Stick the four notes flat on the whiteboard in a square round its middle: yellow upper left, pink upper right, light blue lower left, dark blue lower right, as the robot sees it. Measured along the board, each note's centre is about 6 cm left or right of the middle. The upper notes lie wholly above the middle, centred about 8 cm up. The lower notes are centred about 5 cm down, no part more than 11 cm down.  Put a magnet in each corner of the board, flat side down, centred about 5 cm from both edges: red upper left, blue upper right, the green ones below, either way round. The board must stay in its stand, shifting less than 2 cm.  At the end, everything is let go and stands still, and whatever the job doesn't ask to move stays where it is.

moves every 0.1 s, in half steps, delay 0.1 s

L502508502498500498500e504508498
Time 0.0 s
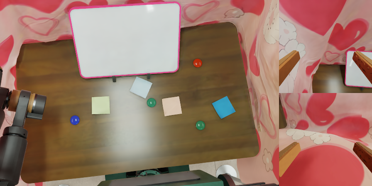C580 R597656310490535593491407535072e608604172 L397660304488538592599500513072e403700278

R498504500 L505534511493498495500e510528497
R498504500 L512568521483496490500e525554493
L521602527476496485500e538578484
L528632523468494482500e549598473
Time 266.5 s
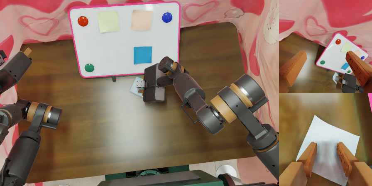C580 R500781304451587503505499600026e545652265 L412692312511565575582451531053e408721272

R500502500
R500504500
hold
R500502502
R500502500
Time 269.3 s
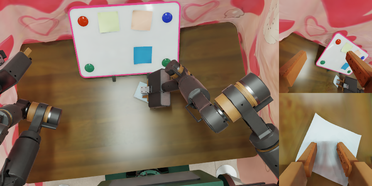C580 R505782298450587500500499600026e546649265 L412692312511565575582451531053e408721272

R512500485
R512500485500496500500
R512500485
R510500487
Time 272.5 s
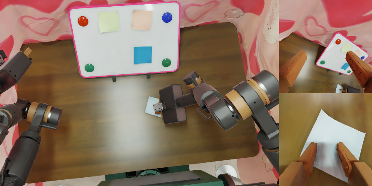C580 R517781281450586494486499599026e550644266 L412692312511565575582451531053e408721272

R502500496500498500500
R502500496
hold
hold
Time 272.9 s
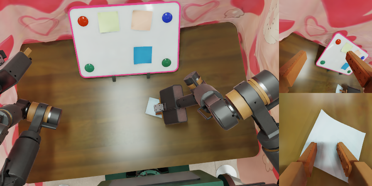C580 R518781280450586493485500599026e550644266 L412692312511565575582451531053e408721272

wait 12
R498502500
R498502498
R502502496500498498500
R504500496
R507498491
R509498489500496500500
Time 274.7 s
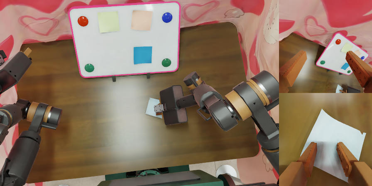C580 R519781279451587493484499599026e550644266 L412692312511565575582451531053e408721272

R512500487
R512500487500498500500
R509500491
R509500491500496500500
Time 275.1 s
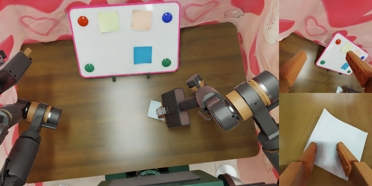C580 R520781276451587491482500598026e550644266 L412692312511565575582451531053e408721272

R510500487
R512500485500496500500
R512500485
R512500485500498500500
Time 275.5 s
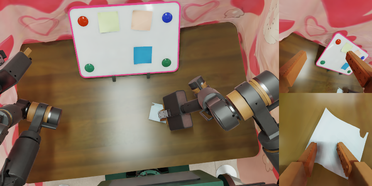C580 R523781273451587490479499598026e551643266 L412692312511565575582451531053e408721272

R507500491
R509500493500498500500
R512500487500496500500
R512500485
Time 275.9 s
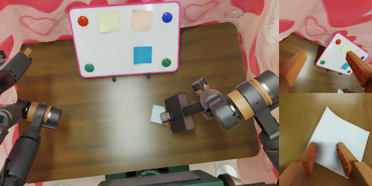C580 R525781270451587489477499597026e551643266 L412692312511565575582451531053e408721272

R512500485500496500500
R512500487
R507500493
R509500491500498500500
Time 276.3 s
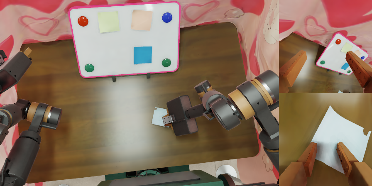C580 R527781268451587488475500597026e551643266 L412692312511565575582451531053e408721272

R512500487500496500500
R512500487500496500500
R512500485500496500500
R512500485500496500500
